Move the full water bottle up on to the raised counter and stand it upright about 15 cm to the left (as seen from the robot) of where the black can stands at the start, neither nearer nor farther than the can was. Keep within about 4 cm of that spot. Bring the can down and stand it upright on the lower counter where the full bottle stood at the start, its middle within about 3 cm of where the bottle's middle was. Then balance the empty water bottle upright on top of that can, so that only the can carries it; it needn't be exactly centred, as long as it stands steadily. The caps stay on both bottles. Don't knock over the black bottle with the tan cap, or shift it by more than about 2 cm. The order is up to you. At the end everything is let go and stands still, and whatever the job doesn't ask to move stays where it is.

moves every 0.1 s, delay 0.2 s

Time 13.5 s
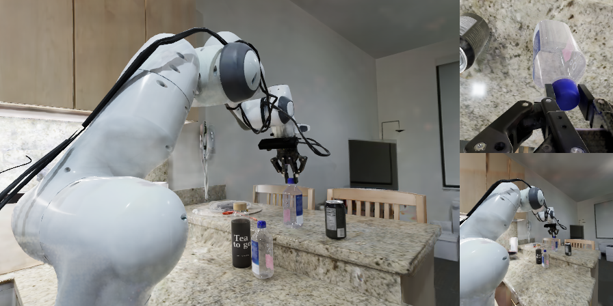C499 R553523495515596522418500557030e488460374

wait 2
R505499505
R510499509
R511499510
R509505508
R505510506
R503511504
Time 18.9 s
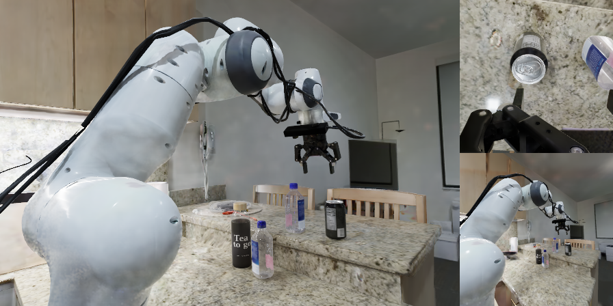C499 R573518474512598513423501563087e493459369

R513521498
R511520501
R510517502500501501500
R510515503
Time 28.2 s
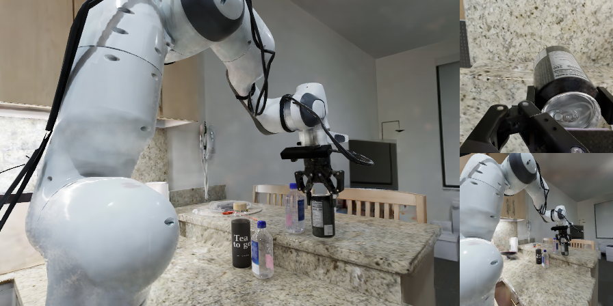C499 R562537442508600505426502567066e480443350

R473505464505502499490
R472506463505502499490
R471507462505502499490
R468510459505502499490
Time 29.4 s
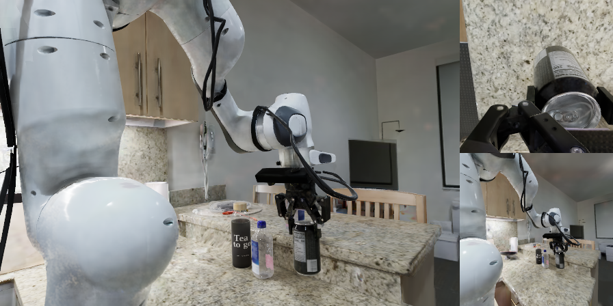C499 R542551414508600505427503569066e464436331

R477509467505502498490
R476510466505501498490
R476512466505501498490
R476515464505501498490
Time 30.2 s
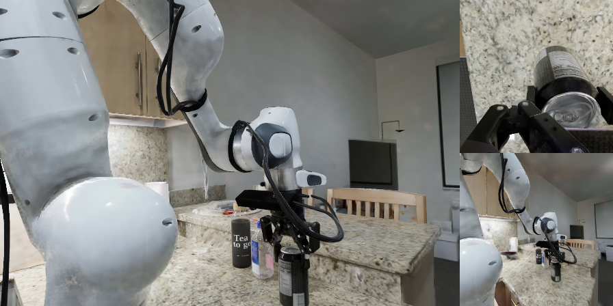C499 R530562397507600504428502570066e455436322

R492511485505501498490
R494508487505501498490
R496505489505501498490
R497504490505501498490
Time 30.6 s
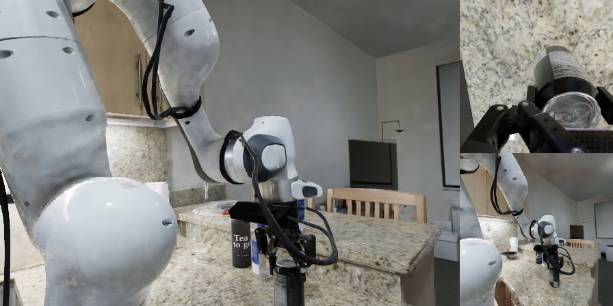C499 R527567393508600505429502570066e454436321

R498503491504501498490
R498504491504501498490
R498504491504501498490
R499503492504501498490
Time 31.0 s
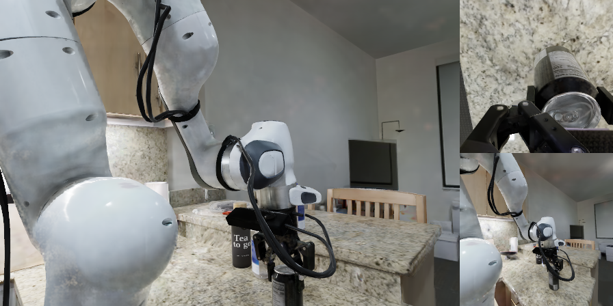C499 R526570392508600505429502570066e454436321

R500501494504501498490
R502499495504501498490
R502498496504501498490
R502497496504501498490
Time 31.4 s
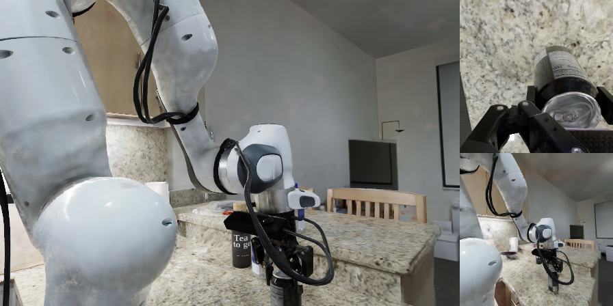C499 R525571391508600506429502570066e454436321

R502497496504501498490
R501497496504501498490
R500497496503500498490
R499496497
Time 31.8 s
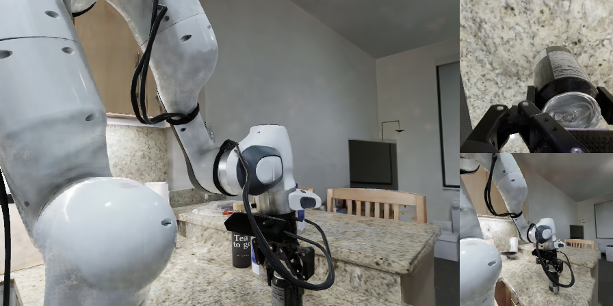C499 R526571390509599507429501571066e454436321

R498496499
R499497500
hold
hold
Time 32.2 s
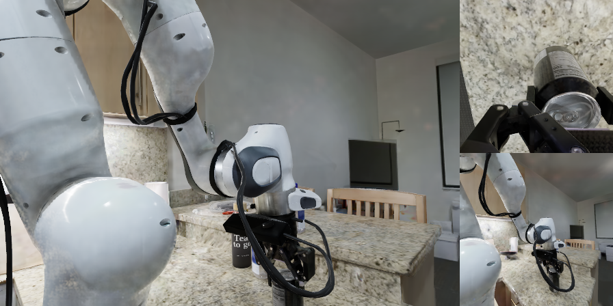C499 R525571389510599510429500571066e452436319

hold
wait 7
R500507501
R500511501
R501511501
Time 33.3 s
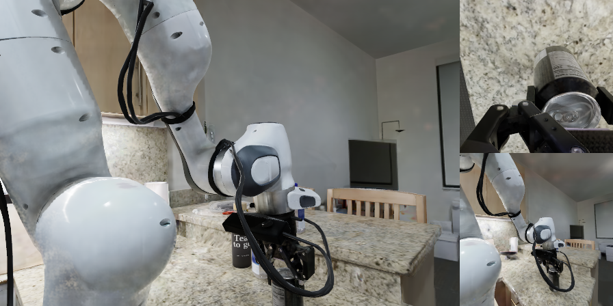C499 R525570389510599510429500570066e452436319

R501512502
R501512502
R501510502
R501509502
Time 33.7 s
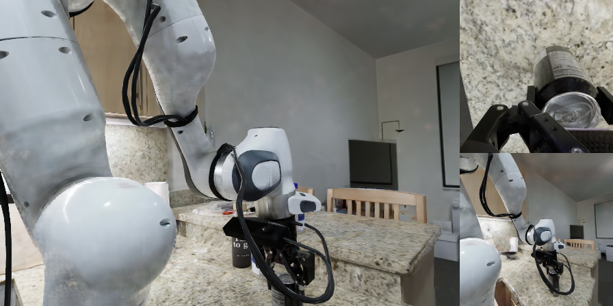C499 R525573389510599509429500570066e454436321

R500509502
R500508502
R500508502
R500506502500500500521
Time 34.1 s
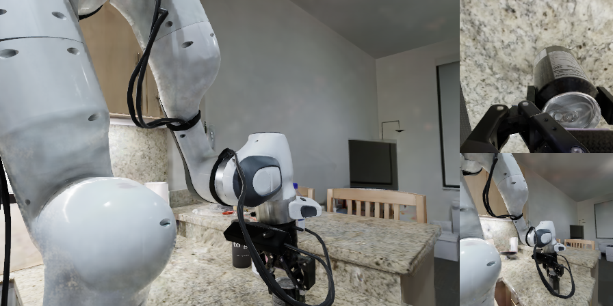C499 R525575389510599509429501570066e456436323

R499504501500500500521
R499504501500500500521
R499504501500500500515
R498505501500500501505
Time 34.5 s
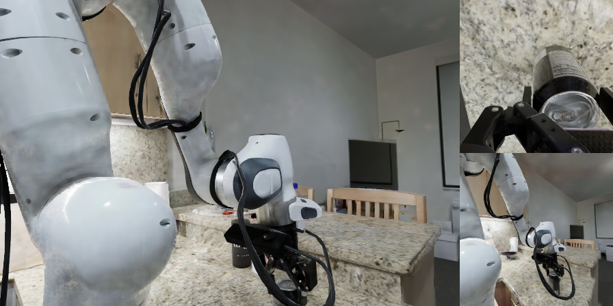C499 R526576389510599509429501570078e457436323

R498505500
R498504500
R499503500
hold
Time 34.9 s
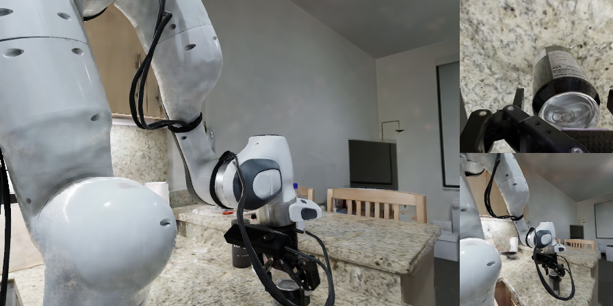C499 R526577389510599509429500571087e457436324

hold
hold
hold
hold
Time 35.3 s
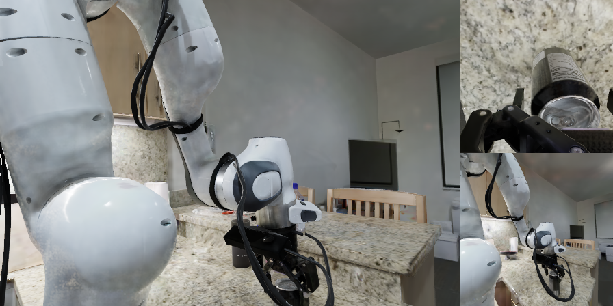C499 R525577389509599509429500570087e458435324

hold
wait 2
R498485499
R497472497
R495456503
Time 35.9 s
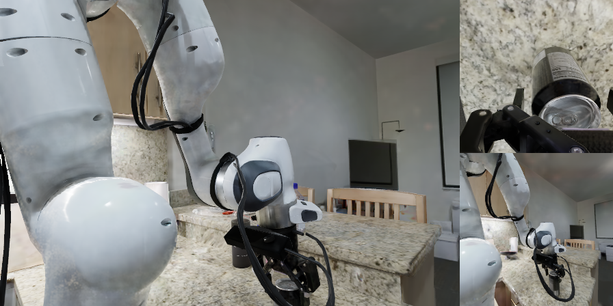C499 R526577390509599509429500570087e457436324

R494444509
R493440524500497499500
R492441536499493499500
R490448548498489500500
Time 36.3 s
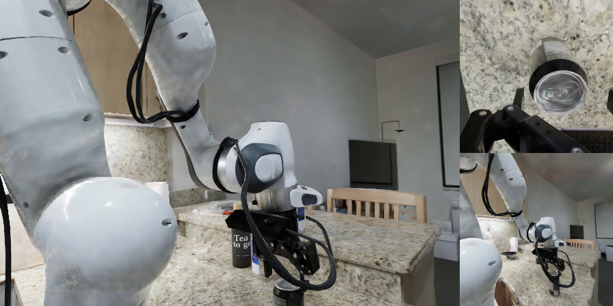C499 R526567392509599510428499569087e453436319

R491454554498486500500
R493464552497485501500
R496473548497484501500
R498481544496484502500
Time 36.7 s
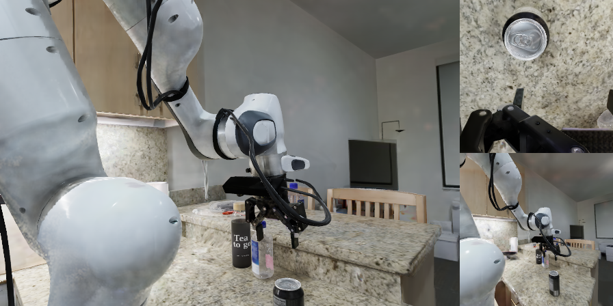C499 R524551406509599512420500560087e449436315

R499486544496484502500
R499488545496484502500
R499489546496484502500
R499491547496483501500
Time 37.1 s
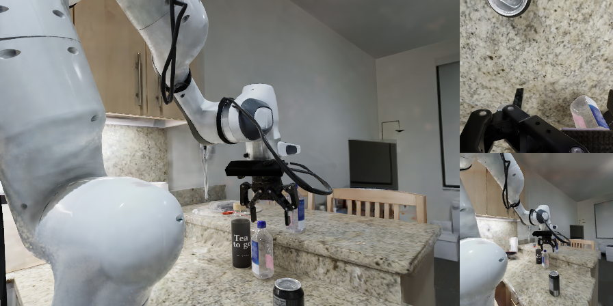C499 R522543420507599513411500546087e454436320

R500492548496483501500
R500494548496483501500
R500496549496484502500
R500498550496484502500
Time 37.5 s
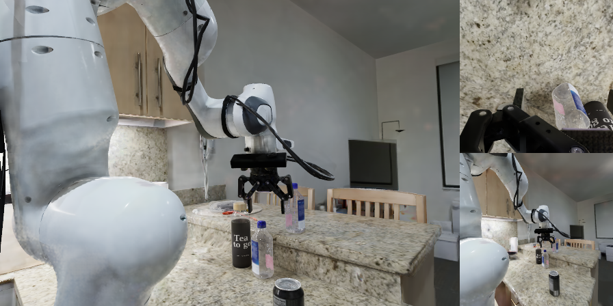C499 R521540434505599513405501530087e459436329

R501499550497485502500
R501502551497485501500
R502504549497487501500
R501505545497488501500
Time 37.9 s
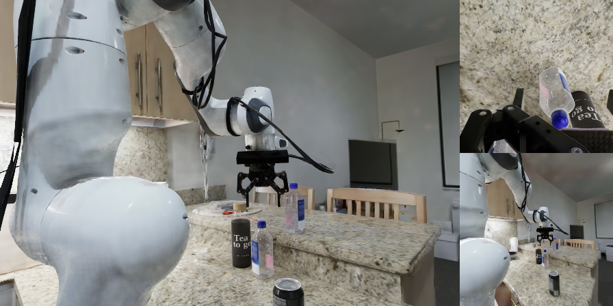C499 R521538448503599513401501514087e465437339

R502505536497491501500
R503505529497493501500
R503505524497495501500
R502504520497496501500
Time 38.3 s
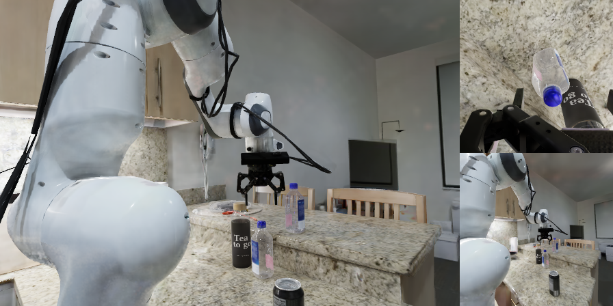C499 R521539460501599513400501502087e470440348

R502504517497497500500
R501503513497498500500
R501503511497498500500
R502503509497498500500
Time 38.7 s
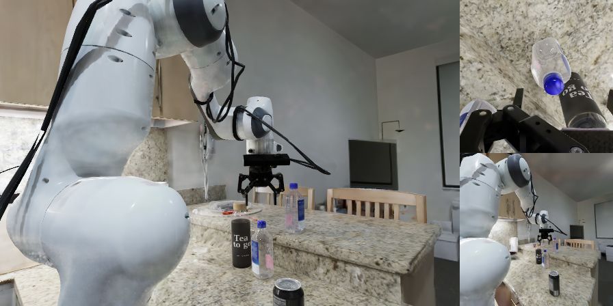C499 R521541466500599512400500498087e472442354

R502503509497498499500
R502503508497498499500
R502502505497498499500
R502501502497499499500
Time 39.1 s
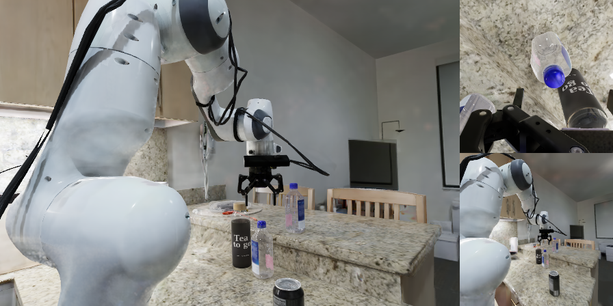C499 R521542470499599512400500496087e474444356

R503500500497499499500
R502500498
R502500498
R502500497
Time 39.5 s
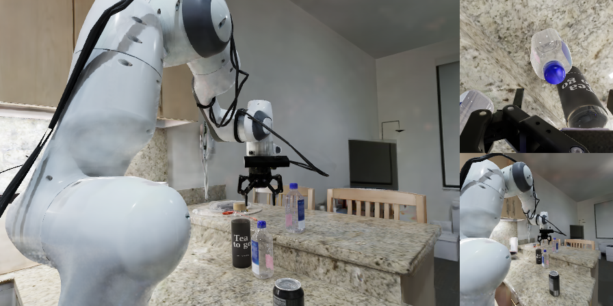C499 R521542471499599512400499495087e474445358

R502500498
R503500499
R503500499
R502501499
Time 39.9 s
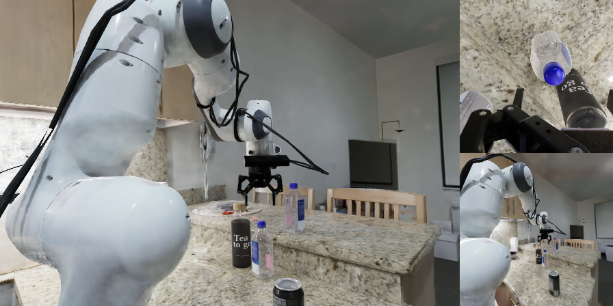C499 R521542471499599510400500493087e475445358

hold
hold
hold
hold
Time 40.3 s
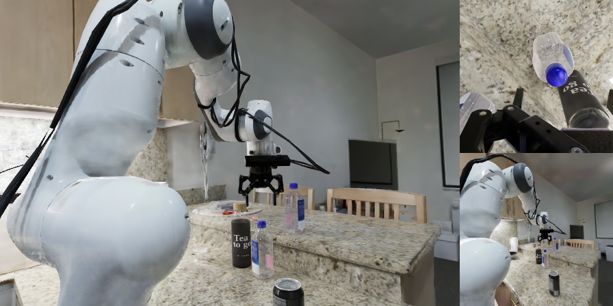C499 R521542471500600510400500494087e475445358

hold
hold
hold
R501511500500500500487
R501521500500500500487
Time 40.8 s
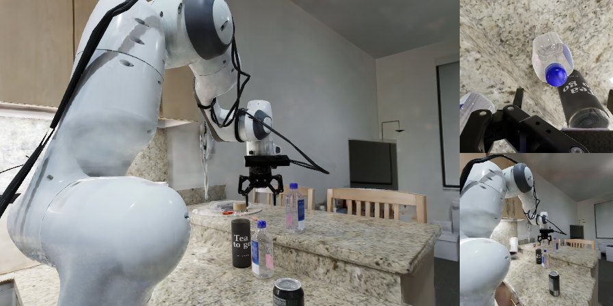C499 R521542471500600509400500494087e475445359

R501528501500500500490
R502530502
R502526502
R502521502
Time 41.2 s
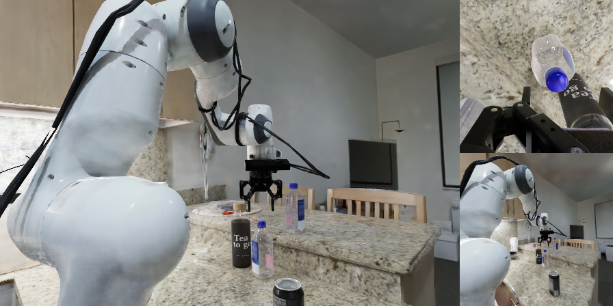C499 R521547471499600508400499494074e476446360

R502516501
R501511501
R501509500502500499479
R501509501502500499479
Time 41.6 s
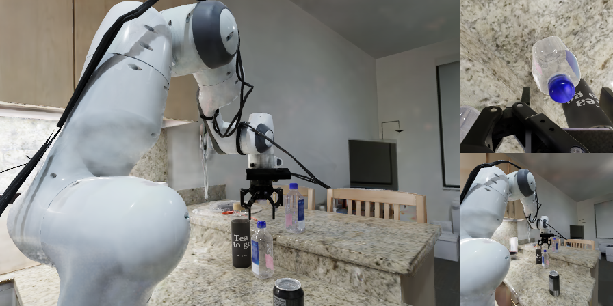C499 R521553471499600508400499494075e477448362

R501511501502500499482
R501512501502500499493
R500510500
R500507500
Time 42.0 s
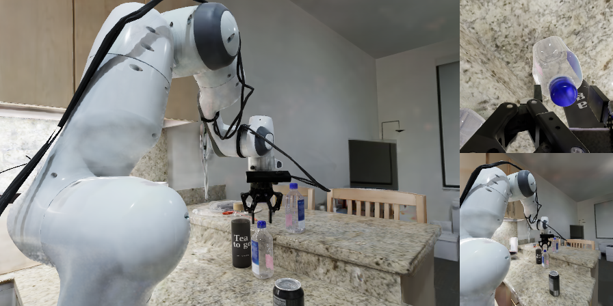C499 R522555471499600508400499495053e478448363

R500504500
R500502500
hold
R500502500
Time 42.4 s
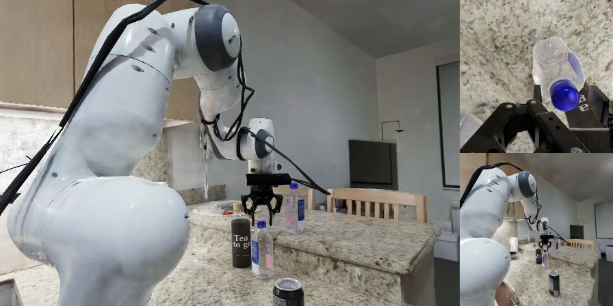C499 R522556472499600508400499495054e478448363

hold
hold
hold
R499498499
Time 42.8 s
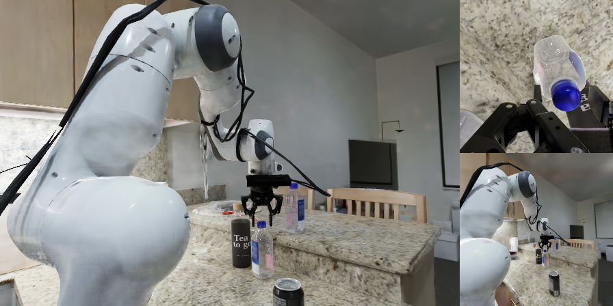C499 R522557472499600510400500495054e478448363

R500498499
R500498499
R500498498
R500498498500500500460
R499498498500500500460
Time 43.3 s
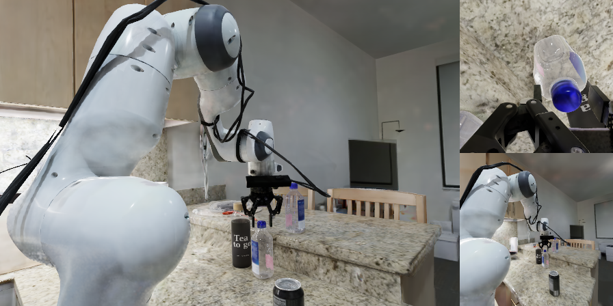C499 R522557472500600510400500495054e478448363

R500499499500500500460
R500499499500500500460
R500500499500500500469
R500500500500500500469
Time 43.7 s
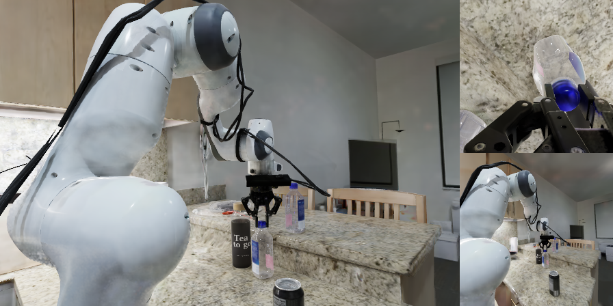C499 R522557472500599510400500495031e478448363

R500500500500500500469
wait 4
R500490500
R500480500
R500462500500502500490
R499448499499504500490
R498433498499508501490
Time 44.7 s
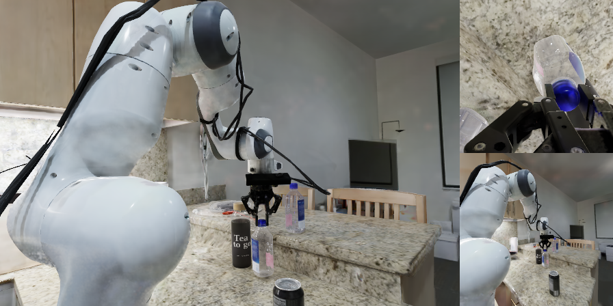C499 R522555472500599511400501495030e477447362

R498424497499511501490
R496424486499514501490
R495428476498515501490
R496446465498515501490
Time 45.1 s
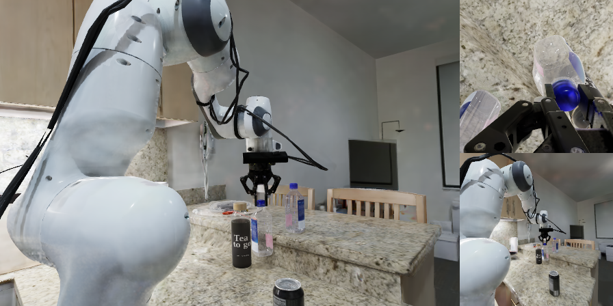C499 R521536471501599511400501501030e474444356

R497462458498514501490
R498475454499513501490
R498487463499510501490
R498490460499510501490
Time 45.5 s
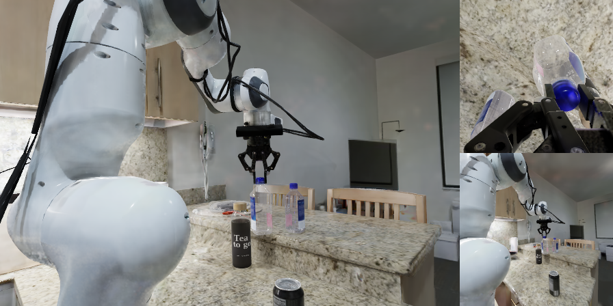C499 R521519462503599511401501515030e469439347

R498490458499510502490
R499489452499512502490
R499490461499509502490
R498490460499510502490
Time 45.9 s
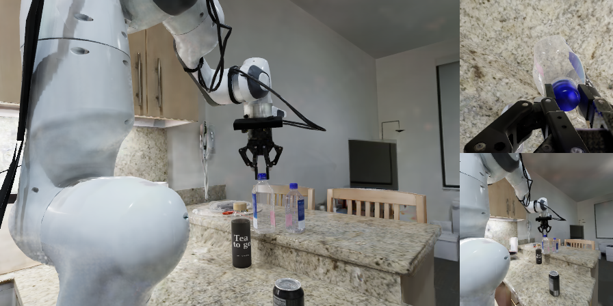C499 R522515451504599510403501524030e464437338

R497490458500511502490
R498490453500512501490
R498491462500510501490
R498492460500510501490
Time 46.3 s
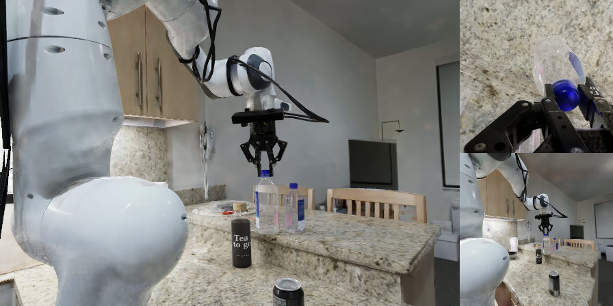C499 R523512440505599509406501534030e460436330

R499493457500510501490
R501494452499511501490
R501495461499509501490
R501497460500509501490
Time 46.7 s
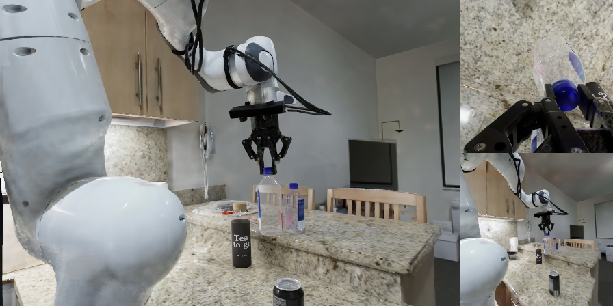C499 R524510428505599509409501542030e455436321

R501499458500510500490
R501501452499511500490
R501501461499508500490
R500504461499508500490
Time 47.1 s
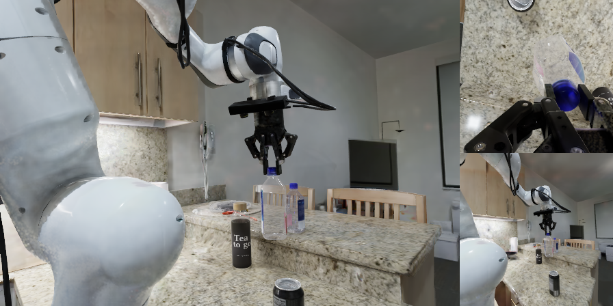C499 R525510417505599509414500550030e450437314

R500509459500508500490
R501512457499509500490
R502510464500507500490
R502511471500506500490
